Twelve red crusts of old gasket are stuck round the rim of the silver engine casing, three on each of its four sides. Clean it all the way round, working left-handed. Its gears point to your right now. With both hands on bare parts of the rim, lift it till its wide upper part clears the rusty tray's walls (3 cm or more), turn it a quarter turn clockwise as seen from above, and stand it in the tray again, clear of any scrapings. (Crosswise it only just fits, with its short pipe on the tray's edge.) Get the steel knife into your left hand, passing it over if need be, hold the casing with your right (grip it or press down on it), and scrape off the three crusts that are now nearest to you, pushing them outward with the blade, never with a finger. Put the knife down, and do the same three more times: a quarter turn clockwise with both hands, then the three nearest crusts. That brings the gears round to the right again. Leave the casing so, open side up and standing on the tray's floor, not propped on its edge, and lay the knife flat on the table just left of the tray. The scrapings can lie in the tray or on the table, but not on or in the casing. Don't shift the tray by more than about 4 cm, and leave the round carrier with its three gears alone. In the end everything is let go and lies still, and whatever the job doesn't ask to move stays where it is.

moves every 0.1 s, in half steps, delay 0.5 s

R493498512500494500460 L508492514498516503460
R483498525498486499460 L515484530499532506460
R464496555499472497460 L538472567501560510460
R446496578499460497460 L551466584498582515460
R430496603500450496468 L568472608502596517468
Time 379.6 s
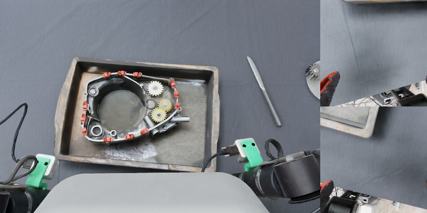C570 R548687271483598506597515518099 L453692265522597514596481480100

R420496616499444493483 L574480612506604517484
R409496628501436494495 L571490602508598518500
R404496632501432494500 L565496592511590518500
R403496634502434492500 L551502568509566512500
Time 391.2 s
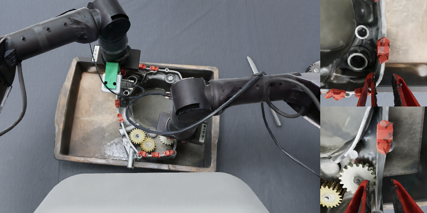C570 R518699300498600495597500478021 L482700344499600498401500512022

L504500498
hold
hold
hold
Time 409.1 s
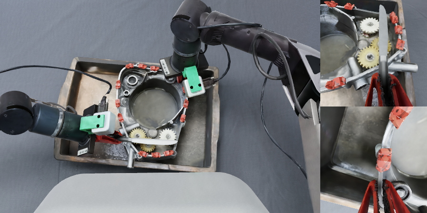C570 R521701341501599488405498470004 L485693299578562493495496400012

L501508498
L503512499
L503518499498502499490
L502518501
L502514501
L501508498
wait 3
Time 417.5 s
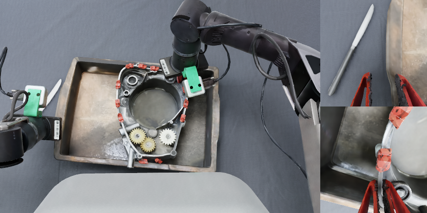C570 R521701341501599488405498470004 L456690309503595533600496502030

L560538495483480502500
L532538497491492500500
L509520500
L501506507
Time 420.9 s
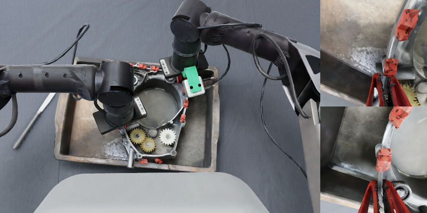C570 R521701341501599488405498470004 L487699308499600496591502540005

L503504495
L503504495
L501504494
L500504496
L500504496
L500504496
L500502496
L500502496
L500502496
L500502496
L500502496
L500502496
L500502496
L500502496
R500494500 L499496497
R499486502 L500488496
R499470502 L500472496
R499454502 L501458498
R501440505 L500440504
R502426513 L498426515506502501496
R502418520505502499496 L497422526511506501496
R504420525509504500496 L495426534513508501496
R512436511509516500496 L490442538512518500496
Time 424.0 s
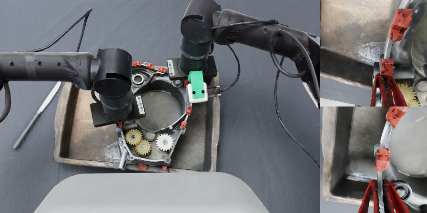C570 R526692331500599485400499498004 L485691308498600492599503512005

R501472441507570499496 L521460581514570496497
R490474446506564501496 L526458575511564497497
R484474452505560499496 L531458571511560497497
R479474465505552499496 L531456563513552498497
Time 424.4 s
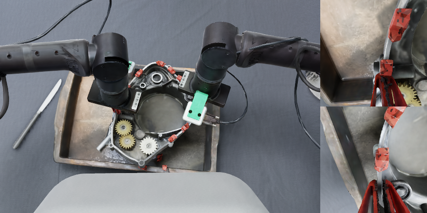C570 R532690315495599489416502554004 L484692319499600493589498455005

R477476475507544499496 L527456557513544498497
R479486488507528499496 L518462549512530500497
R485494498506518501496 L513470542512520500497
R490508506504508500496 L507484536512510500497
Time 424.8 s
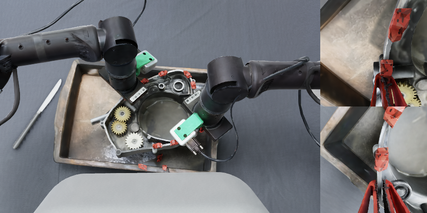C570 R530690302493599492447503585004 L489692326500600494562495422005

R493520508 L501498531512502500497
R497526510 L499506530511500501497
R496528511 L498506531512500502497
R495522513 L499498534513500501497
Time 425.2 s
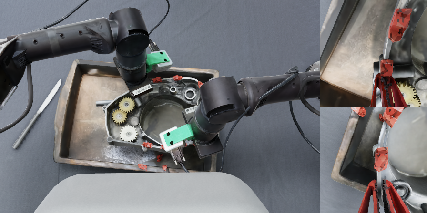C570 R527691297492600495469502595004 L493694330501600494541494409004

R495514513 L499494534513502501497
R495512518 L497496533512502500497
R495510513 L497498530510500499497
R494506515 L496502528510496499497
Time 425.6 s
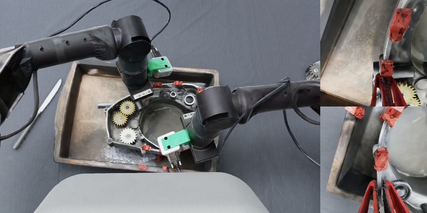C570 R527698296493600495469503595004 L493701330500600494541494409005

R495504513 L495504525510496499497
R495504513 L494504527510496499497
R495504513 L494502527510496499497
R495504513503502502518 L495502525508496498519
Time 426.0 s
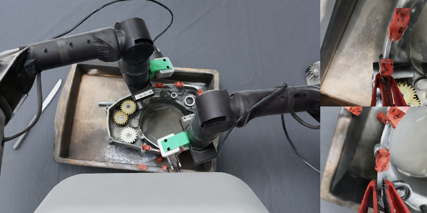C570 R527700296493600496468502595005 L494701331499600496539496408004

R497504514503502502518 L495502525508496498519
R498498512503500502513 L491498520506498501514
R499494506 L494482519506500501500
R500494504 L495480518
R501494503 L496486511
R501496503 L497494505
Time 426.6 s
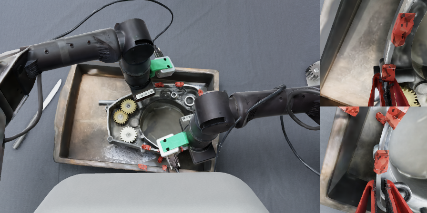C570 R526702297492600497469501595019 L494704331501600497540497409020

L498496503
L498496503
L498498503
L498498503
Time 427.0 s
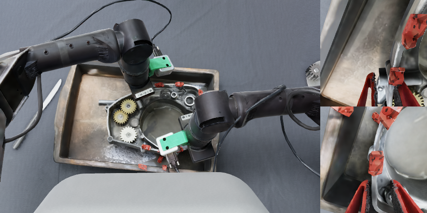C570 R526702298492600497469501595021 L494702333501600499541499409022

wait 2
R498486499 L499486502
R498474499 L499474502
R501454510501504498500 L489456503504498498500
R502442517499506497500 L481444501503496495500
R502440554500516496500 L448448491507486483500
R501448583499526495500 L424460480512480475500
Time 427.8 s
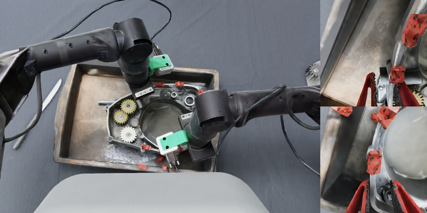C570 R526700298492600497469500595021 L494701334501600499541498409022

R500468613498534492500 L383482470517472466508
R500484625496538491500 L361498469522466462508
R499500619495538493500 L340506462527462460505
R498506609495536493500 L332516455527458460500
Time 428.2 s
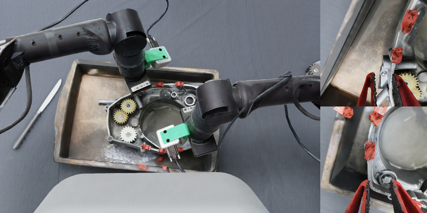C570 R527691302493600496474502596021 L491691334506600503545500411022

R496516580494526494500 L333534450531460462500
R493522556496516495500 L334550451531460465500
R494522522497508498500 L352578445528464472500
R495518501 L366594449525466477500
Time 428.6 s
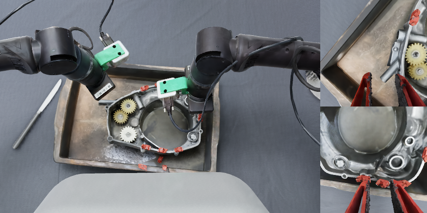C570 R528688328498600495502505600021 L465687330531590529565502424030

R499512495 L405602453515478486500
R499506497 L432602459509486492500
L466578474503492495500
L492560477
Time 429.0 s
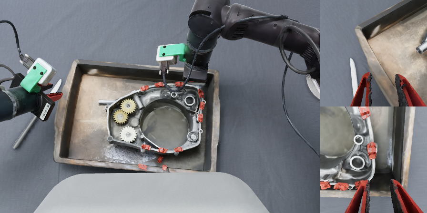C570 R527690339499600494513506599021 L439692327539571558582502442030

L507532488
L511516493
L512514491
L509514492
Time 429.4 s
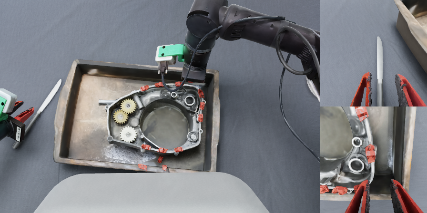C570 R527691338499600493513507599021 L425707321537561570588501453030

L508514491
L509512492
L507508492
L504504498
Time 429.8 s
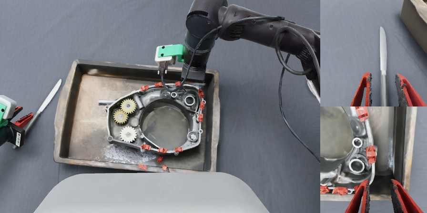C570 R527691338499600493513507599021 L424709321537561570588501453030

hold
hold
hold
hold
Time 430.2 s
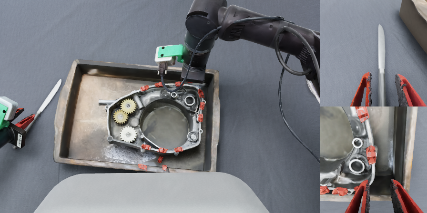C570 R527691338499600493513507599021 L425710320537561570588500453030

R499504497 L500506500
R498510492500498500500 L500512500
R495520488 L501524503
R495528485500496500500 L501530503
R497534489 L502536501
R497534494 L503538499500498500500
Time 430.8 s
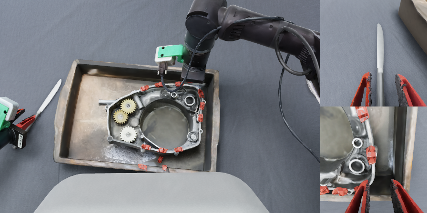C570 R527691338499600493513507599021 L425710320538562569588500453030

R499530497 L503534499
R498526499 L503530499
R500516500 L499518502
R498508499 L502510501
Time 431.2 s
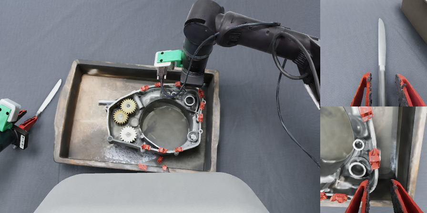C570 R527696336500600493512507599021 L425716320537561569588500453030

R498502499500500500479 L501506498500500500470
R499500502500500500479 L501506498497500501470
R500500500500500500491 L500506496497500501484
R500500500500500500495 L500506496498498499490
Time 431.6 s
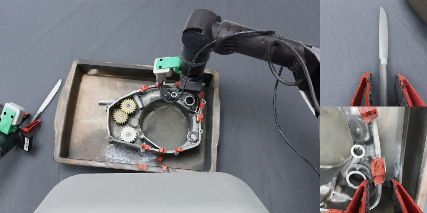C570 R527701336500600493511507599021 L425721320537561570588500453030

R500500500500500500494 L500506496498498499490
R500500500500500500494 L502504497498500499490
L502504497
L500504496
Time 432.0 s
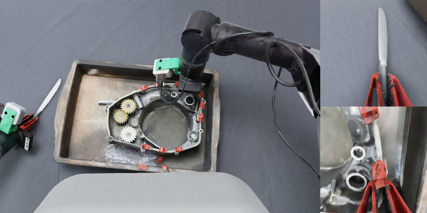C570 R526701336500600493511507599006 L425721321537561570588500453011

L499504497
L499504497
L499504497
L499504497
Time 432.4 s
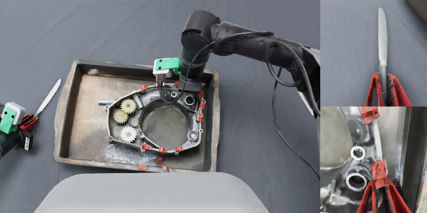C570 R526701336500600493511507599006 L425721321537561570588500453011

L499504497
L499504497
L499504497
L499504497
L499504497
L499504497
L499504497
L499504497
L499504497
L499490497
L499478497
L498446499
L494416506
L499384513508506502490
L507374516510512503490
L544372511509530500490
L573374509509546500490
L609384507508564498490
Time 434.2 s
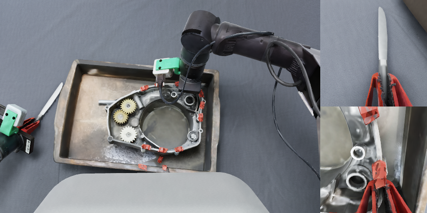C570 R526701336500600493511507599006 L427716318538564567588496453011

L629398504509574496490
L649428505507580492490
L655454503506584494490
L654474500504582498490
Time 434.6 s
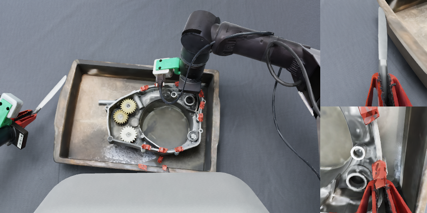C570 R526701336500600493511507599006 L435697317550565558577498436011

L652480499504580498490
L636498499505572499490
L621514502505562499490
L584530502504542500490
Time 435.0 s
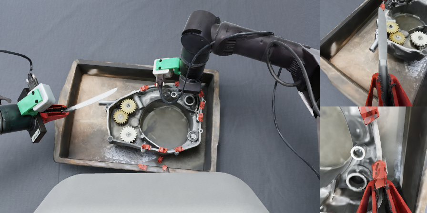C570 R526701336500600493511507599006 L462686313575562522530497405011

L555536504504526500490
L521528503503512499490
L502516508
L495502509
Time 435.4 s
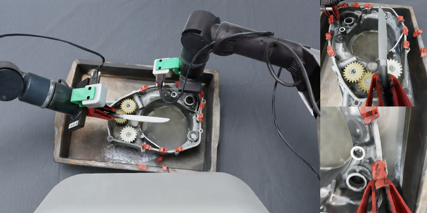C570 R526701336500600493511507599006 L487687311578560483480498402011

L491498511505500503490
L492496509505500503490
L492494509505500503490
L494494510
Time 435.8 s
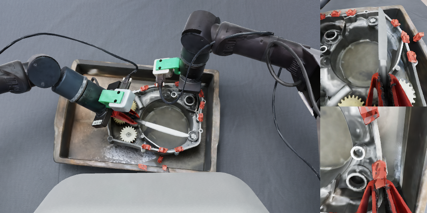C570 R526701336500600493511507599006 L495693310576559474469498405011

L494494510
L493496508
L496494507
L497496505
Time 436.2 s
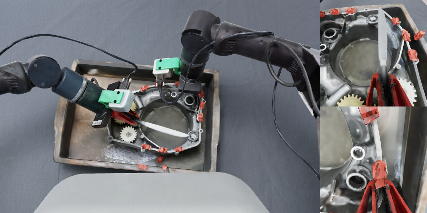C570 R526701336500600493511507599006 L494693310576559474469498405011

L498498503
hold
hold
L498504496
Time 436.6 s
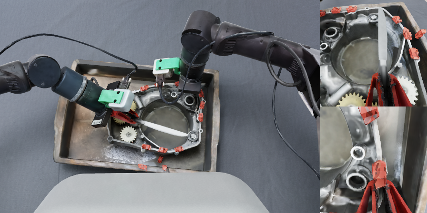C570 R526701336500600493511507599006 L494693311576560475469499405011

L497508494
L498514487
L498518483
L498520480
L500516484
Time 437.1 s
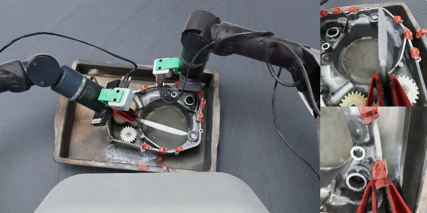C570 R526701336500600493511507599006 L494693312576561475469500405011

L501510489
L503506495
L502502497
L504502498
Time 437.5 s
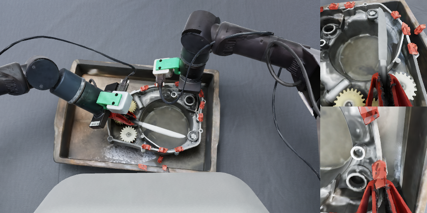C570 R526701336500600493511507599006 L493696310575561475469500405011

L504502498
L504502498
L502502497
L502502497
